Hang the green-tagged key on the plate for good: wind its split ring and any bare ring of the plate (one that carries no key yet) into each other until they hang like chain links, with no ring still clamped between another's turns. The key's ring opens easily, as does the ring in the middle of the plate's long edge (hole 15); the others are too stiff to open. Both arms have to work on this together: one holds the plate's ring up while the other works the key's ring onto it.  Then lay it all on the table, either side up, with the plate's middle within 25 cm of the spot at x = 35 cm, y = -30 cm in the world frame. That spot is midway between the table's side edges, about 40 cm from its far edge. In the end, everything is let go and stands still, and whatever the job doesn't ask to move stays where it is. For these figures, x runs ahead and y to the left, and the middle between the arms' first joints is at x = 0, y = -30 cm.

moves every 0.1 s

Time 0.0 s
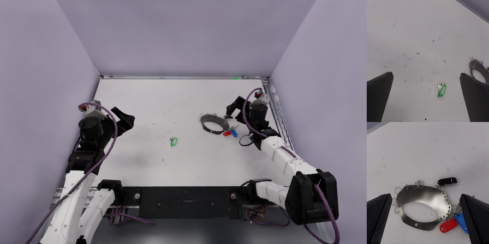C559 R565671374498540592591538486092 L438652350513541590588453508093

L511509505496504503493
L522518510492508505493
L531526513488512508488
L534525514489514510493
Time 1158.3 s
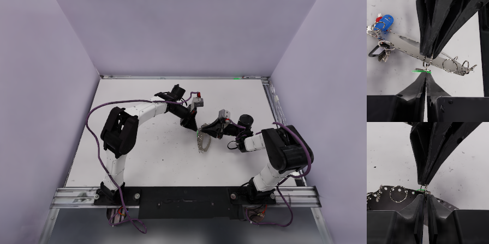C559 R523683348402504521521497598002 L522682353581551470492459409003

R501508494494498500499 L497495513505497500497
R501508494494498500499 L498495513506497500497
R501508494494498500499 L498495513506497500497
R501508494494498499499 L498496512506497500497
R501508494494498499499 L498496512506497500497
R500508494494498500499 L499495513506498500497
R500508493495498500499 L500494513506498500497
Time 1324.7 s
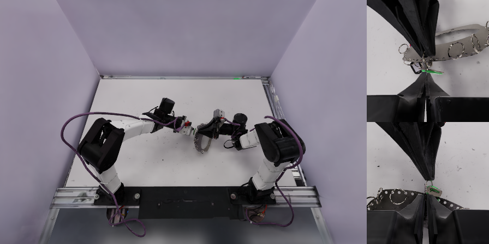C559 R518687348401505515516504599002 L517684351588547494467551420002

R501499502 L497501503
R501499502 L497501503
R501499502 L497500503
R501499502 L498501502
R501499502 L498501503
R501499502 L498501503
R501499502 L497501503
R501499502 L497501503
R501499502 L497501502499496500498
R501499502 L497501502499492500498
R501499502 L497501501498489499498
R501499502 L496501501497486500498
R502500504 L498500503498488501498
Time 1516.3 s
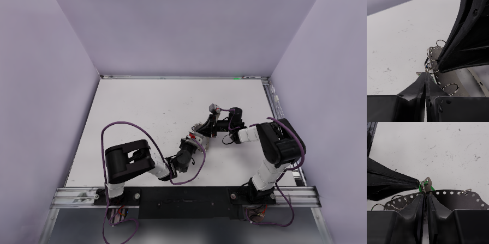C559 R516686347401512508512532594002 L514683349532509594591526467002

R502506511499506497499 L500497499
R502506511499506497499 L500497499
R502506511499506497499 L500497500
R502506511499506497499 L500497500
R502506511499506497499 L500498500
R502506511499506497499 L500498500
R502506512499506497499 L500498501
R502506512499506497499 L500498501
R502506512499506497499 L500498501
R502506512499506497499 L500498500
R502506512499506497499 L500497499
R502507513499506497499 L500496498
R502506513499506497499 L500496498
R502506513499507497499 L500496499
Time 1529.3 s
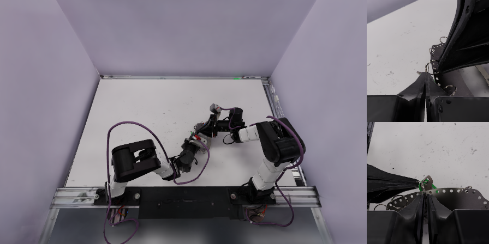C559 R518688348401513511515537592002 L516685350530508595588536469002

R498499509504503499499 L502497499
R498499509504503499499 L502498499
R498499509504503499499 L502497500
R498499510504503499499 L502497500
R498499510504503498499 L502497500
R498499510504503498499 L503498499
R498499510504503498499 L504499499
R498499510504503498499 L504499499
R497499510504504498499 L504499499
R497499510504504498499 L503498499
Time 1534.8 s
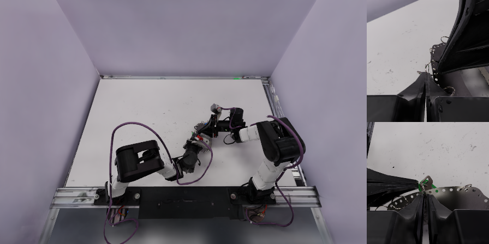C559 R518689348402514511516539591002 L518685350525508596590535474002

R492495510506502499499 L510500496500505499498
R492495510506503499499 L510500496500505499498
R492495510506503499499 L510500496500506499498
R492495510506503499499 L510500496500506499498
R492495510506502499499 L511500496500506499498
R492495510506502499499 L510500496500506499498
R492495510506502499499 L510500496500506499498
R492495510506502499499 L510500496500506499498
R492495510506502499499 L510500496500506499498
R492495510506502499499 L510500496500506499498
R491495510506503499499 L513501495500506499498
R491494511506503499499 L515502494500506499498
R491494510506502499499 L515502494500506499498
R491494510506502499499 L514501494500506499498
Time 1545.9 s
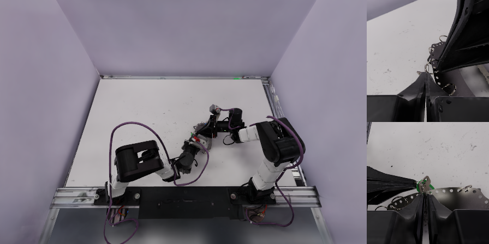C559 R518690348402515511516537591002 L517686349529507595590533470002

R500496505503501501499 L501503499
R500496505503501501499 L501503499
R500496505503501500499 L501503499
R500496505503501500499 L501503499
R500496505497500499499 L501503499
R500496505492498497499 L501502498
R500496505492498497499 L501501498
R500495504496498498499 L501500498
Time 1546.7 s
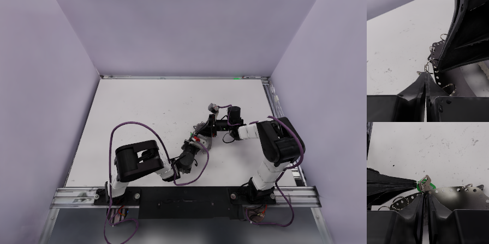C559 R517690348402519509517544588002 L516686350529508595589534470002

R501494503 L502500497
R501494503 L502499497
R501493504503499501499 L502498497
R501493504504499502499 L502498498
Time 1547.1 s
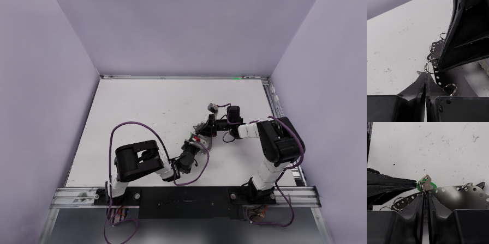C559 R517691348403520509517546587002 L516687349529508595589534470002

R500492504504499502499 L502498498
R500492503504499502499 L501498498
R500493503504499502499 L501498498
R500493503504499502499 L501498498
R500493503503499502499 L501498498
R500493503503499502499 L501498498
R500493503503499502499 L501499498
R500493503498498500499 L501498498
R500494503492497499499 L501498498
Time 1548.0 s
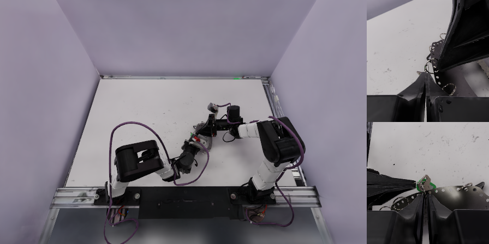C559 R518690349403521508518547586002 L517686349530508595589534470002

R500494503492497499499 L501498498
R500494501495497500499 L501499498
R500495501499497501499 L501500498
R499495501501498502499 L501501497
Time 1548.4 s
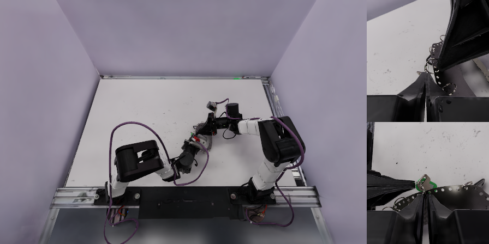C559 R518690349403525506518552583002 L517686349530507595589533470002

R499496501501498503499 L501501498
R499495501502498503499 L500501498
R499495501502498503499 L500501498
R499495501502498503499 L500501498
R499496501502498503499 L500501498
R499496501502498503499 L500501498
R499495501502498503499 L500501498
R499495501502498503499 L500501498
R499496501502498503499 L500501498
R499496501496497502498 L500501498
R499496502490495500499 L500500497
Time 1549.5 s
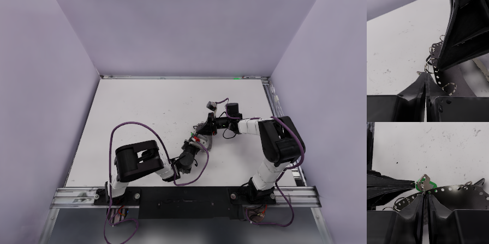C559 R518690349403525505518554583002 L517686349530507595590533470002

R499496502491495500499 L500500497
R499497501494496501499 L500501497
R499497501499497503499 L501502497
R499497501500498503499 L500502497
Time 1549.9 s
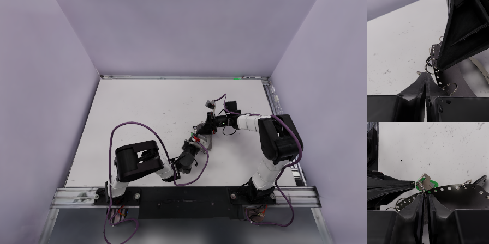C559 R518689349404528501518559578002 L517685349530506595590532470002

R499496502501498503499 L500502498
R498496502501498504499 L500502498
R498496502501498504499 L500502498
R498496502501498504499 L500502498
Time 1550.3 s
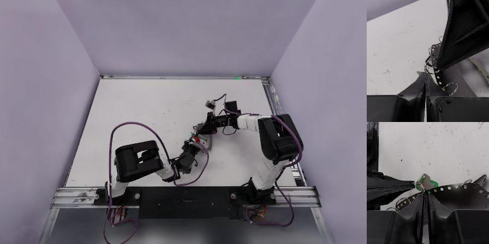C559 R518689349404528501518560578002 L517685349530506595590532470002

R498496502501498504499 L499502499
R498496502502498504499 L499502499
R498496502502498504499 L500502498
R498496502502498504499 L499502499
R498497502501498504499 L499502499
R498496502501498504498 L499502499
R498497502496496502499 L499502498
R498497502490494501499 L500501498
R498497502491495501499 L500501498
R499497500495496502498 L500501498
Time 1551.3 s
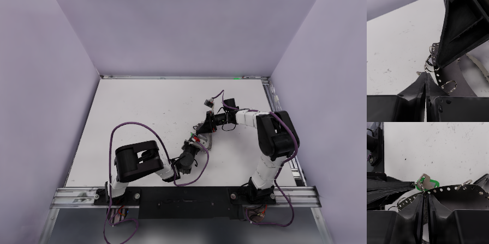C559 R518689350404529496517566573002 L517685349529507595590533470002

R499498499500497503498 L501500498
R499498500501498503499 L501500498
R499498500501498503499
R498498500500498503499
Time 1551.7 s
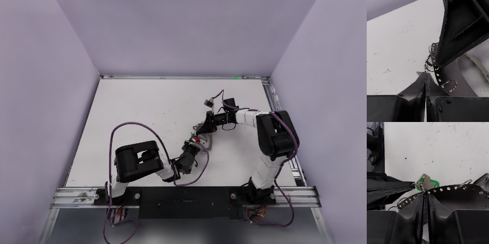C559 R518689349405529495517566573002 L517686349530507595590533470002

R498498500500498503499
R498498500500498503498
R498498500501498503498
R498498500501498503499
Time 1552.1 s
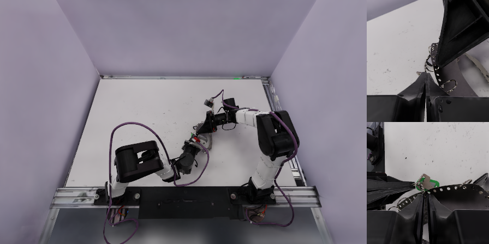C559 R518689349405529495517566573002 L517685349530507595590533470002

R498498500501498504499
R498498500500498503498
R498498501500499503499
R498499501501499503498
R498498501501499503498
R498498501501499503498
R498498501501499503499
R498498501501499503498
R498498500501499503498
R499499501501499503498
R499499501501499503498
R499499501501499503498
R499499501501499503498
R499499501501499503498
R499499501501499503498
R499499501
R499499501
R499498501
R499499501
R499499501
R499499501
R499498501
R499498501
R499498501
R499499501
R499499501
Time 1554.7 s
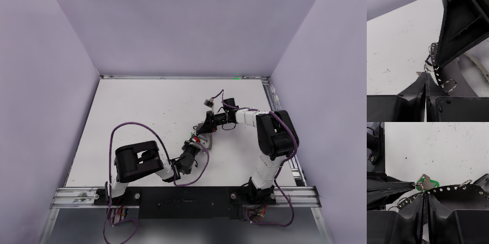C559 R518689349404529495516566573002 L517686349530507595590533470002

R499498501
R499498501
R499498501
R499498501
R499498501
R499498501
R499498501
R499498501 L500499500
R499498501 L500498501
R499498501 L500498501500500502514
R499498501 L500499501500500502508
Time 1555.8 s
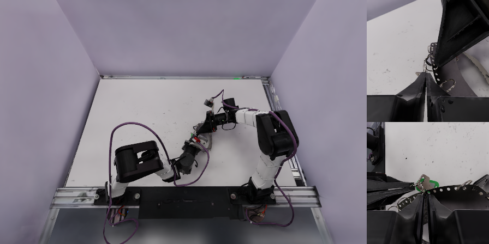C559 R518689351404529496516564575002 L519685347532507594589533467008

L500499501500500502506
R498500490495498502498 L490499510500495501500
R497503480490496501498 L480499519500489502500
R498504479489497501498 L478500519500488502500
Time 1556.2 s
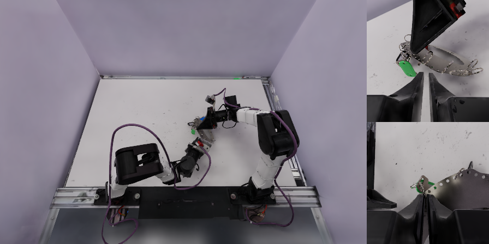C559 R519688355404529500517558579002 L522685344540507592586533460010

R499503480489497501498 L480501516500489502500
R499502482490497501498 L486502510500492502500
R499502483491498501498 L491502504500495502500
R499502487493498501498 L495502502500497502500
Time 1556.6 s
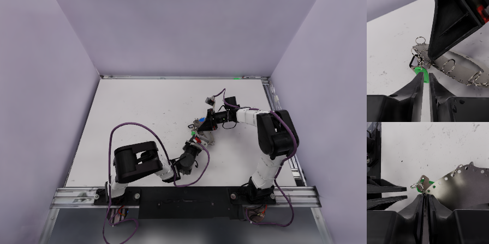C559 R519689352404528497516564575002 L519685348533507594588533467010

R499501491496499501498 L498501501
R499499497
hold
R500499502
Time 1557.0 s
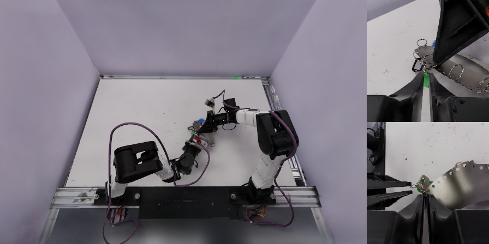C559 R519689350404527495515566574002 L518685348531507595589534468010

R499499502
R499499502
R500499502
R500499502
R500499502
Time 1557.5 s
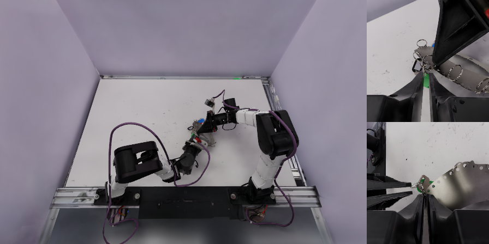C559 R518689350404527495515566573002 L518685348531507595588534468010

R500499502
hold
hold
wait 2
L499501498497497499500
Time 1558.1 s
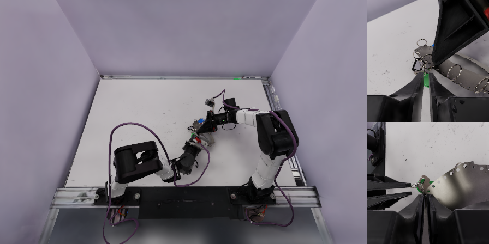C559 R518689350404527495515566574002 L518685348531507595588534468010

L498501497494493499500
L496501496491490498505
L495501494489489497505
L494503494484489500500
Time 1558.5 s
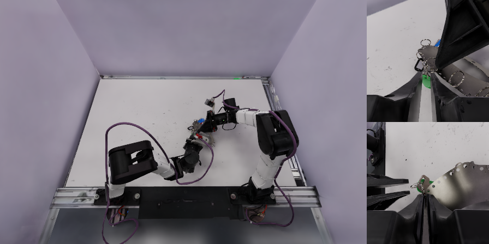C559 R518689350404527495515566574002 L518683349524513596591530473014

L496506493480491503500
L496508493476493506500
L493511493474493508500
L490518493472494511500
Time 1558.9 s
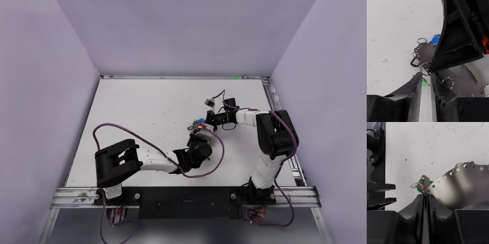C559 R518689350404527495515566574002 L521679349519527594593525474014

L487522493471494512500
L485522494470494512500
L485521492470494512500
L486522492469494512500
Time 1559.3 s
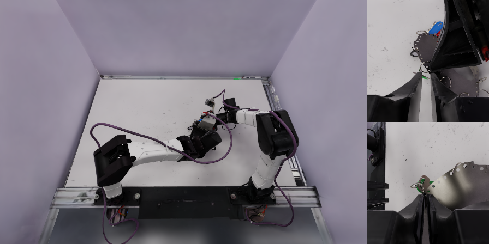C559 R518689350404527495515566574002 L522676351513551585593522472014

L486527491469494514500
L485530490468494515500
L484528489469494515500
L484526487476495512500
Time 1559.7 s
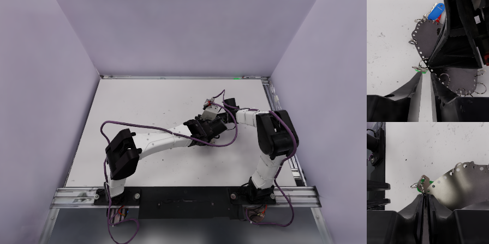C559 R518689350404527495515566574002 L522678353506571570593521471014

L484524486483496510500
L485523486489498508500
L490519490493498506500
L494516494496498505500
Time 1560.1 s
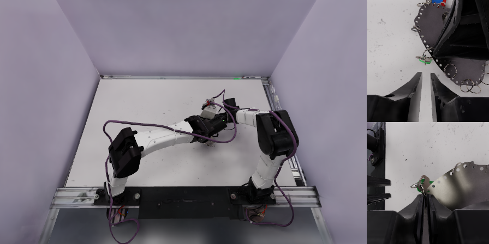C559 R518689350404527495515566574002 L519680350502578563592523469014

L495515496497498504500
L496513497498498503500
L498508499
L499503499
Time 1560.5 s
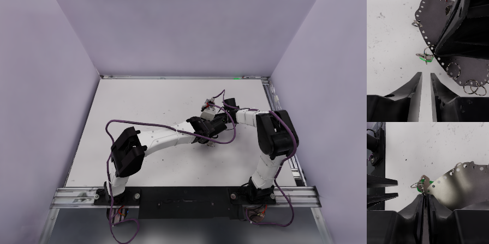C559 R518689350404527495515566574002 L518683350498579561592524471014

hold
hold
L499503502
L500504504
L499506506
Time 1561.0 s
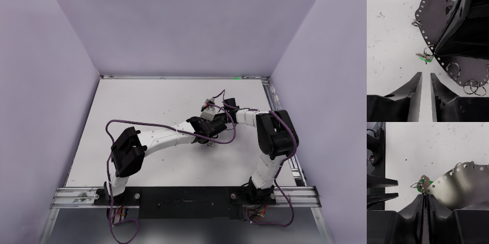C559 R518689350404527495515566574002 L518684350498579561592524471014

L499507508
L500507509
L500507510
L501506508
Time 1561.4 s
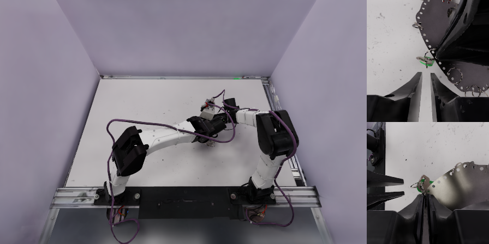C559 R518689350404527495515566574002 L518685351497579561593524472014

L501504506
L500503504
L500503504
L500503503
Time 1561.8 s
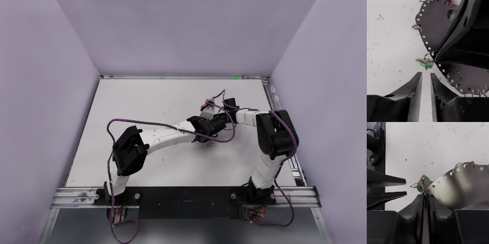C559 R518689350404527495515566574002 L518685352498579561593524472014

L500503503
L500503503
L500502502
hold
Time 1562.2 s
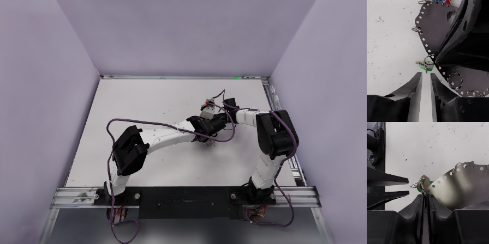C559 R518689350404527495515566574002 L518686353498579561593525471014

hold
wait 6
L499501500
L499502501
L500503502
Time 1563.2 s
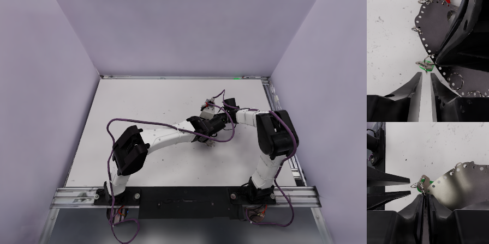C559 R518689350404527495515566574002 L518687353498579561592525471014

L500503504
L501502504500500500486
L501501503500500500486
L501500502500501500492
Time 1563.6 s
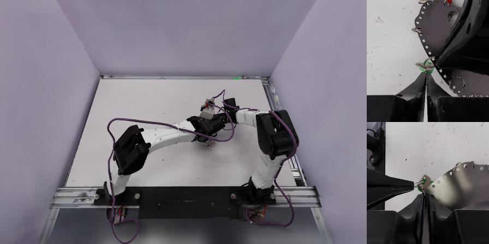C559 R518689350404527495515566574002 L518688353497579561592525471003

L501498501
L501498501
L501498501
L501498501
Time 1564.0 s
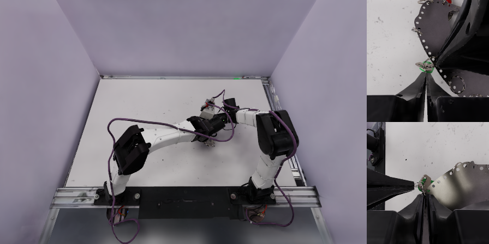C559 R518689350404527495515566574002 L518688353497579561592526470003

L501498501
L501498501
L501498501
L501498501
L501498501
L501498501
L501498500
L501498500
L501498500
L501498500
L501498500
L501498500
L501498500
hold
L501499500507501498497
L501499499513502497497
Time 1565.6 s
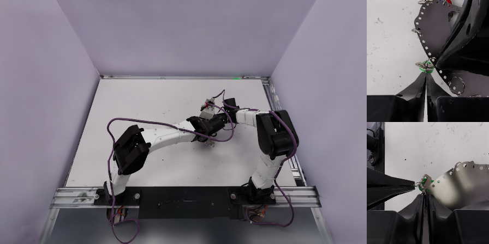C559 R519689351404528496516566574002 L518688354499579562592525470003

L501498499518503495497
R499497499 L499495499521504497497
R499497499 L499495500516503499497
R499498499 L499495500511502501497
